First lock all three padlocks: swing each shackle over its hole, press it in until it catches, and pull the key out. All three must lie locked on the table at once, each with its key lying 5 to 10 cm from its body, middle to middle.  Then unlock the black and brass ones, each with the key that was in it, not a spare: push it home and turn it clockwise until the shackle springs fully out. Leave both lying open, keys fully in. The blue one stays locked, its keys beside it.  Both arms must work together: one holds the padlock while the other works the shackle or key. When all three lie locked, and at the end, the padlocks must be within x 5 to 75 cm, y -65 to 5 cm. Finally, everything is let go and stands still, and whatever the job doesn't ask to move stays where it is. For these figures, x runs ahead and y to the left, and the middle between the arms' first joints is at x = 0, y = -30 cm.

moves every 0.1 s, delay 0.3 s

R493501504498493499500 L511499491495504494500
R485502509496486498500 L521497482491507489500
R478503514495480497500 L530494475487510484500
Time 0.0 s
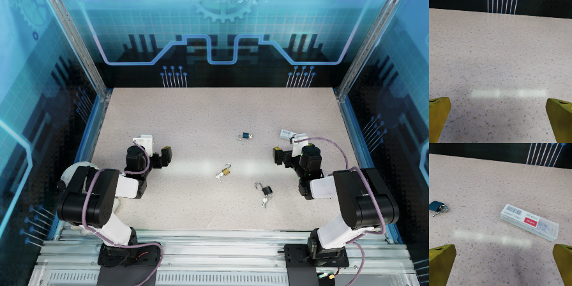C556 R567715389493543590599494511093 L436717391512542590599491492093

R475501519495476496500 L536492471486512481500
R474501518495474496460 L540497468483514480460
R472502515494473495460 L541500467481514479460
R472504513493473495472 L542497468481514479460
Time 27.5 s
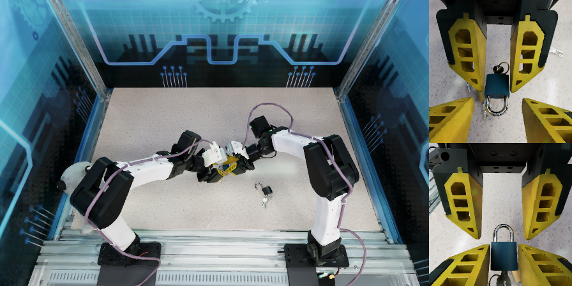C556 R502711362417551478476502597024 L501712363576562517524497403046

hold
hold
hold
hold
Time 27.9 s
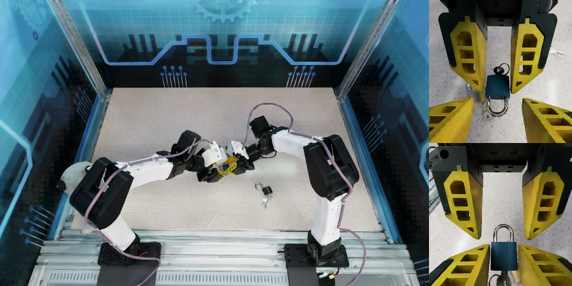C556 R502711362417551478476502597024 L502712363577562518524497403046

L499501500500500500460
L499501500500500500460
L499501500500500500475
L499501500500501500481
L499501500500501500481
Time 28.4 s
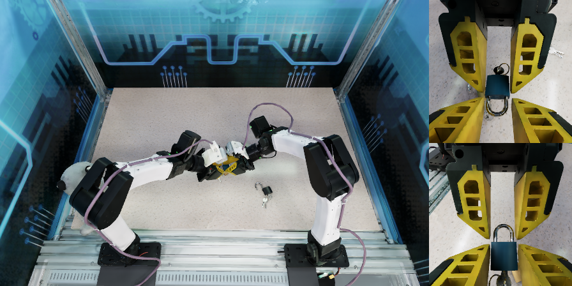C556 R502711362417551478476502597024 L501712363577562518524497403023

L499501500500500500481
R500501500500500500514
R500501500500500500513
R500501500500500500512
L501498501
L501498501
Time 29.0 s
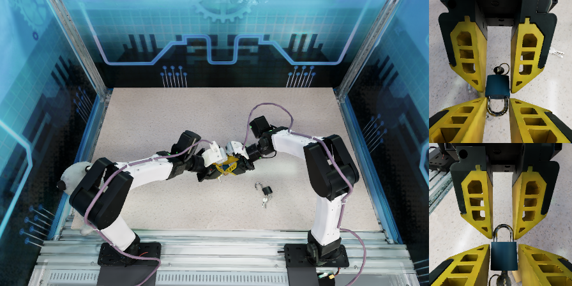C556 R502711362417551478476502597030 L501712363577562518524497403020

L501498501
R505502501501500496500 L501498502
R509503502501500493500 L501498501
R511503502502500491500 L501498501
R510502503502500492500 L501498501
R511502505503500491500 L501498501
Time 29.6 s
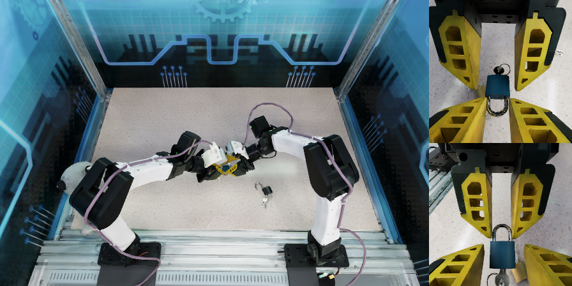C556 R502711362417551478476502597036 L501713362576562517524497403020

R512502506504500491500 L501498501
R514503507504500489500 L501498501
R515503507504500489500 L501498502
R513502507503500491500 L501498502
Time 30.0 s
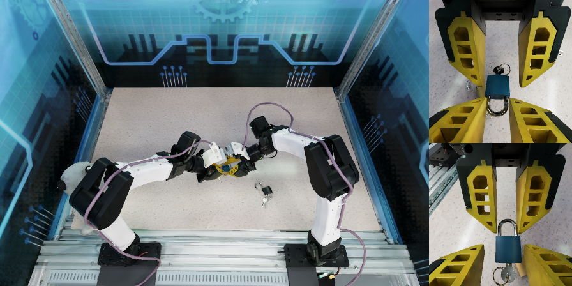C556 R504712361420555477475504597036 L501713362576562517524497403020

R511502506503500493500 L501498501
R509502505502501495500 L501498501
R507501505502501495500 L501498501
R507501505502501496500 L501498502
